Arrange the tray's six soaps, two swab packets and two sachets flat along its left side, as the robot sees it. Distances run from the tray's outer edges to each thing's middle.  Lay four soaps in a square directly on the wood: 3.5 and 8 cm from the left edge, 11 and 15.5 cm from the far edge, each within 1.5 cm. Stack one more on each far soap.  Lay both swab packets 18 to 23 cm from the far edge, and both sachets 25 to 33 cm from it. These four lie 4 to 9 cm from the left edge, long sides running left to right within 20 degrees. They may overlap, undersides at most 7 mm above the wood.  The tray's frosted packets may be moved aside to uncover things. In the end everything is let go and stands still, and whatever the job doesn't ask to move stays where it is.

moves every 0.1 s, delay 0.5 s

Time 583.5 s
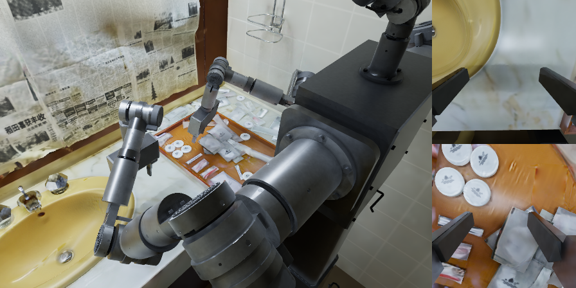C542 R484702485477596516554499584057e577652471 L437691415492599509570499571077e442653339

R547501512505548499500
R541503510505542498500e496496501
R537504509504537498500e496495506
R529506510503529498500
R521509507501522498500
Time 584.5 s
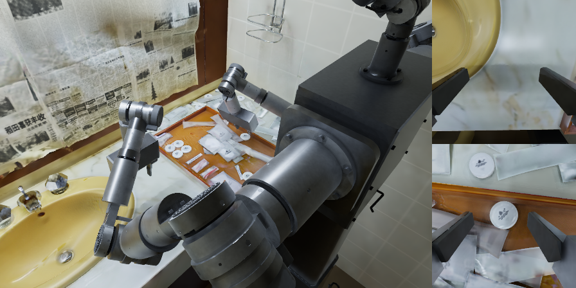C542 R532705499530589535576500435057e584662462 L437691415492599509570499571077e442653339

hold
R500505500
R499510501
R500514501500499499500
R501515500
R500512499
R500507499e502500507
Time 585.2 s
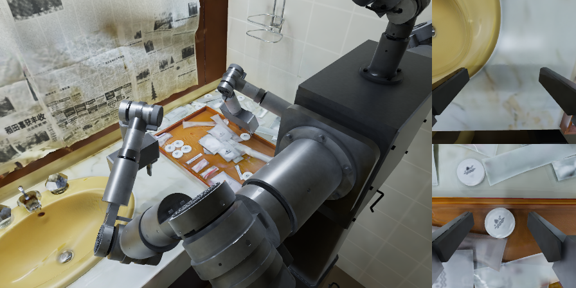C542 R534707500533588534571500430057e584662462 L437691415492599509570499571077e442653339

R500503500500500500476e502499508
R501500503500500500476
R501500501500500500490
R501500500500500500490
R500500500500500500490
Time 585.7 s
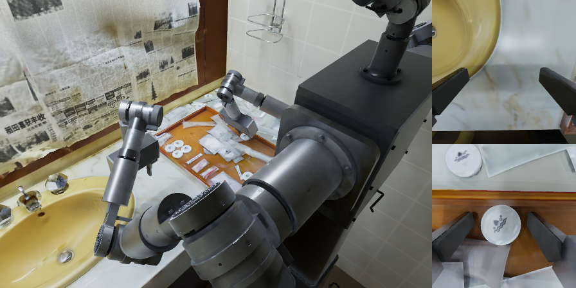C542 R534714500533588533571500430057e584663462 L437691415492599509570499571077e442653339

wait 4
R500491500
R500483501
R493477499500495500490
R487474498500489500490
R475483495500480501490
R466492493501472501490
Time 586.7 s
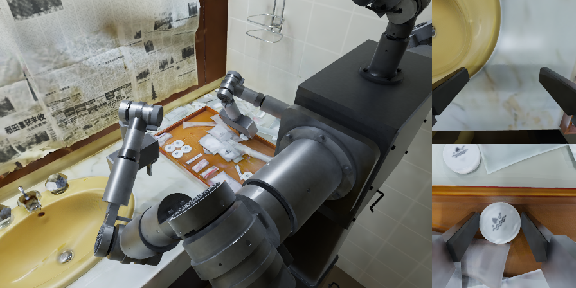C542 R534713500533588533572499430043e585662463 L437691415492599509570499571077e442653339

R458497489501464500490e499498505
R451499487500459500490e500498508
R446498489501454500490
R443499487501451500490
R441499486501450501490
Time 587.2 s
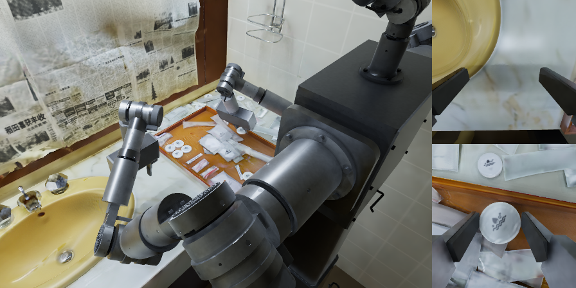C542 R525704499523588541588499453043e583660465 L437691415492599509570499571077e442653339

R441499486500449501490
R443499488500450500490
R444499489501451500490
R447500490501455500490
R452502492500459500490
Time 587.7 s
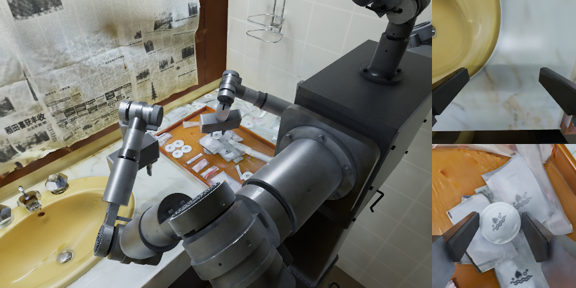C542 R498704491486589544595499531043e583660469 L437691415492599509570499571077e442653339

R459503492500466500490e476476495
R464503492500472500490e472473487
R474503490498480500490
R483501494499488500490
R491500497500494500490
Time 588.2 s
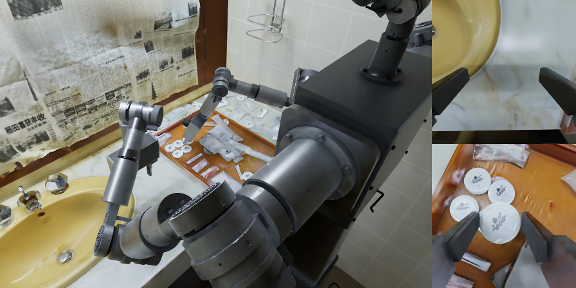C542 R468705484456589514530500595043e580652477 L437691415492599509570499571077e442653339

R497499498
hold
hold
hold
R498502502
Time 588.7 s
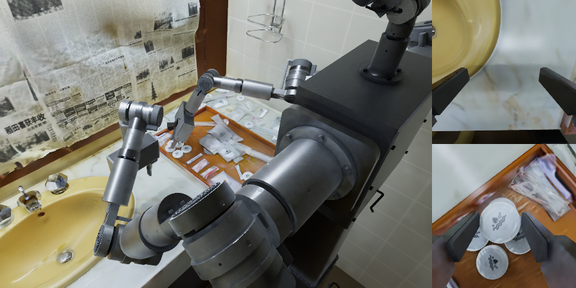C542 R455707481454589495489500599043e569641474 L437691415492599509570499571077e442653339

R496505504
R497507502
R498507500
R499507499
R498505498
R498504498
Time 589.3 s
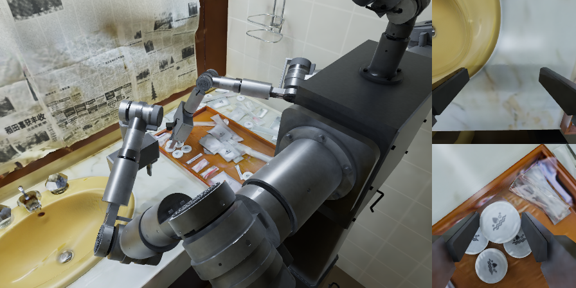C542 R454708482454589495489500599043e568640473 L437691415492599509570499571077e442653339

R499502498
R500501499499500500514
hold
R500500500500500500496
R500500500500500500490
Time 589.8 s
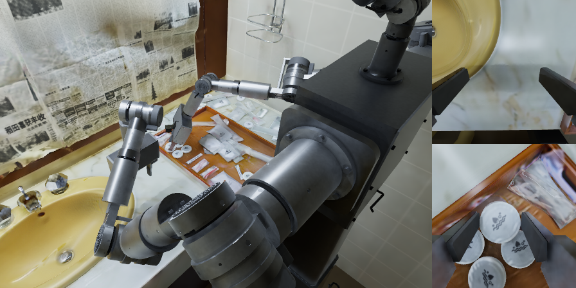C542 R453711482454589495489500599043e567638472 L437691415492599509570499571077e442653339

hold
hold
hold
hold
hold
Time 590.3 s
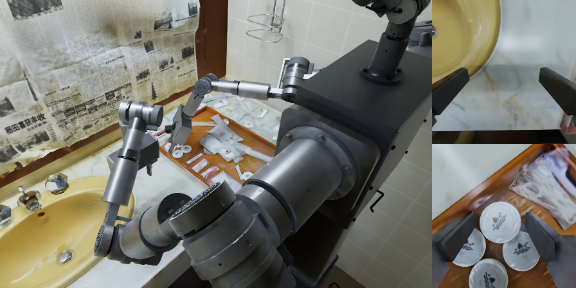C542 R452712481454589494489501599049e566638472 L437691415492599509570499571077e442653339

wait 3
R501493502
R501487504
R509482496500506499500
R518480490501512498500
R536489482501520497488
R551499479500528496488
R565504472499533494495e529544478
R572503467498538494500e524540467
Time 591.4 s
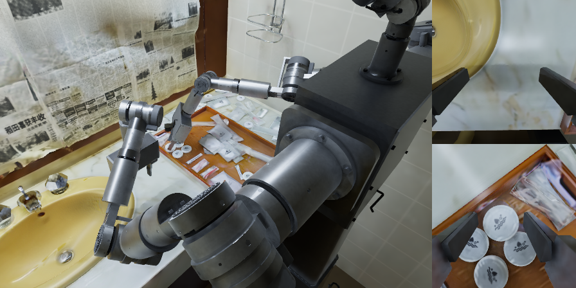C542 R453707481454589495491501600048e568639472 L437691415492599509570499571077e442653339

R574503462496541495500
R573502462495540495500
R569503464494537496500
R564505466494535497500
R551509473495527497500e518516481
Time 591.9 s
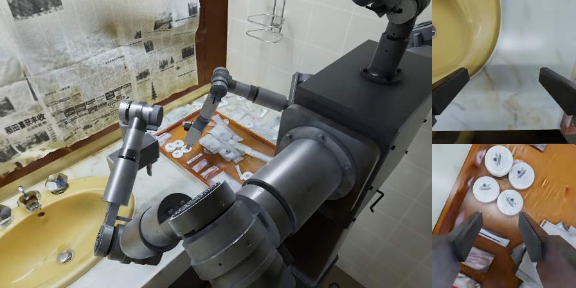C542 R478703472466592517542499591038e579655470 L437691415492599509570499571077e442653339

R539510478495520498500e517513488
R521508489498511499500
R509507496499503500500
R503503499
hold
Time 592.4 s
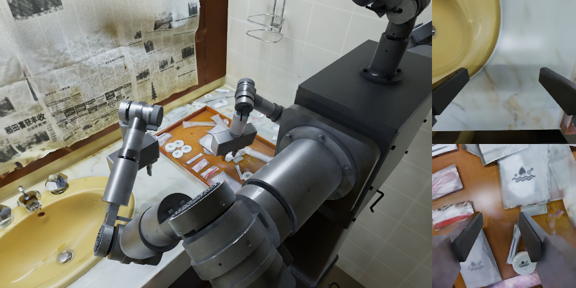C542 R515704455490596525592499540037e589669453 L437691415492599509570499571077e442653339

hold
hold
R500506500500501500500
R500511501500502500500
R500515500
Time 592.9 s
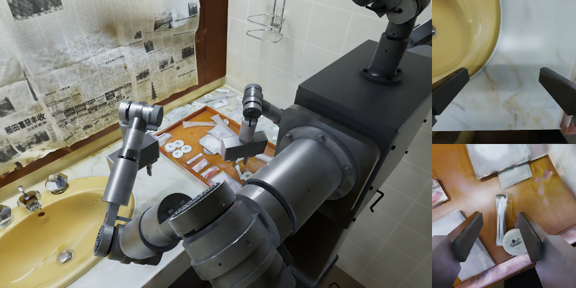C542 R523707451494597523596499527037e594672450 L437691415492599509570499571077e442653339

R500518500
R501514500e503501508
R502508500e501499510
R501503502
hold
hold
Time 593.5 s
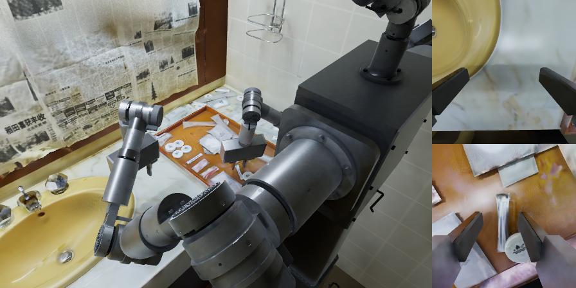C542 R522711451494597523597500526037e595673449 L437691415492599509570499571077e442653339

hold
R500499501
R500498501
R500499500500500500470
R499500500500500500470
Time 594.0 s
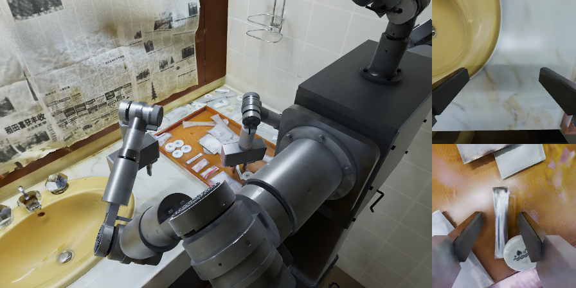C542 R523714450494597523597500526037e596674451 L437691415492599509570499571077e442653339

R500500500500500500488
hold
hold
hold
hold
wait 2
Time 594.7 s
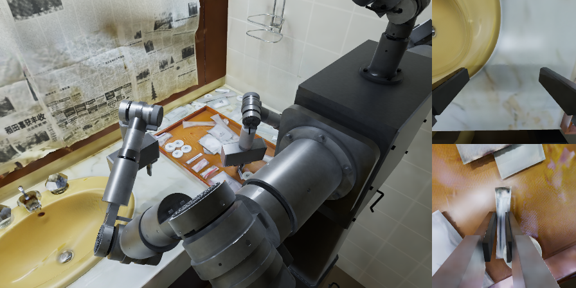C542 R523714450494597523597500525009e596673451 L437691415492599509570499571077e442653339

hold
R500493500
R500485500
R494478502500495500500
R489474504500490500500
R479481508501480501500
R472489509501472501500e488485531
R468495514501465500500e490483538
R462498519501460500500
R460499520501457500500
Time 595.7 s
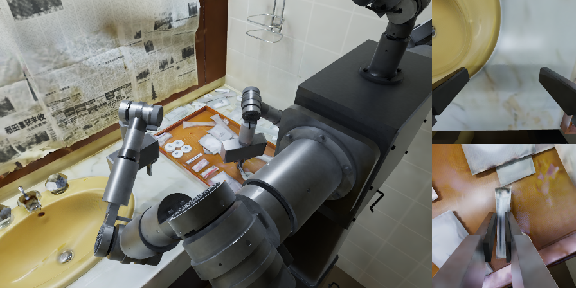C542 R522708451494597522595499530008e594671454 L437691415492599509570499571077e442653339

R457499520501454500500
R456498521501454500500
R457498520501454500500
R459500519501457500500
R461501518500459500500e471469497
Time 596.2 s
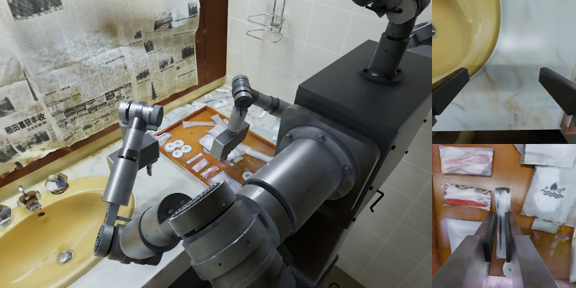C542 R503704455480597511549500587008e586662469 L437691415492599509570499571077e442653339

R466502513500465500500e470470488
R470504507499471500500
R479503505500479500500
R486500503500488500500
R493500502500494500500
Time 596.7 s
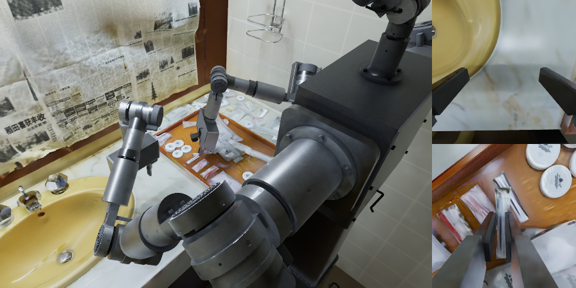C542 R483706465478597494471500596008e577648479 L437691415492599509570499571077e442653339

R497499497
R500500498
hold
hold
R500505499
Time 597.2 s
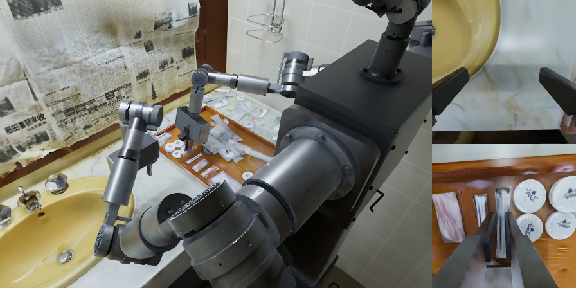C542 R472708469482597485435500576008e565635473 L437691415492599509570499571077e442653339

R501510499
R502514499
R501517499
R501513499
R501507499
R500503499499500499507e498499495
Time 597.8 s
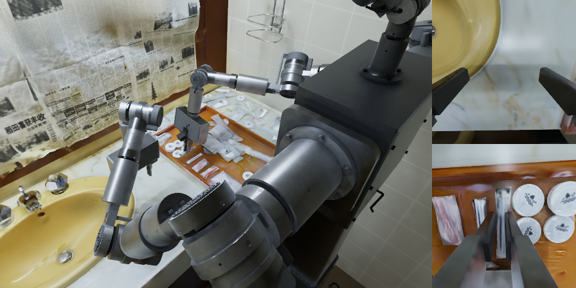C542 R471708469481597484434500575008e564635472 L437691415492599509570499571077e442653339

R500501499499500499507e498498495
R499499497
hold
hold
hold
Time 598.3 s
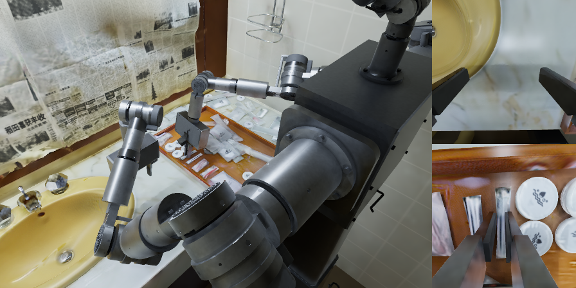C542 R472714469482597484434500575010e564636470 L437691415492599509570499571077e442653339

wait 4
R501492502
R501484504
R508477497500508501500
R518474490500516502500
R532483484499524504540
R546495482498533505540
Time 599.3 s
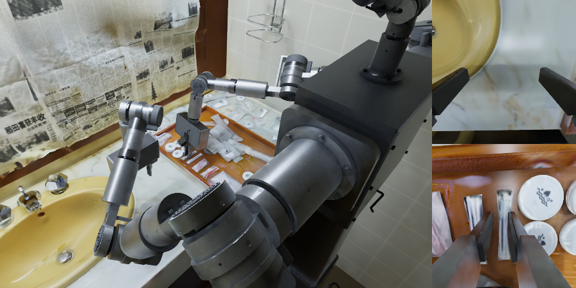C542 R472714468483597483434501575014e565636470 L437691415492599509570499571077e442653339

R557503478499540506522e558566479
R563505474499544506500e557561464
R565505469499545506500
R566504468500546506500
R560505469501542506500
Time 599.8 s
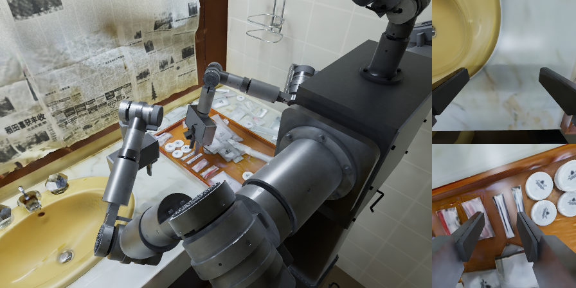C542 R481702463475596489460500592044e576650472 L437691415492599509570499571077e442653339

R555507469502538505500
R544509475502529503500
R533510480501521502500e517508477
R517508488500511501500e508503493
R505506496
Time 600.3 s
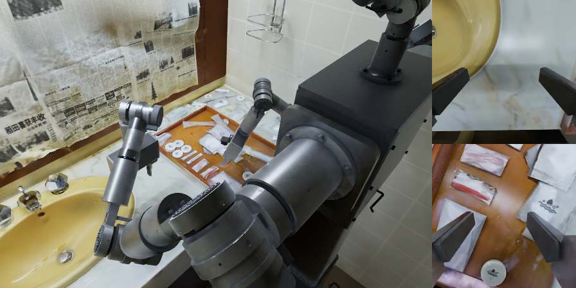C542 R516703451467592521551499586055e603676454 L437691415492599509570499571077e442653339

R501503499
hold
hold
hold
R501505501
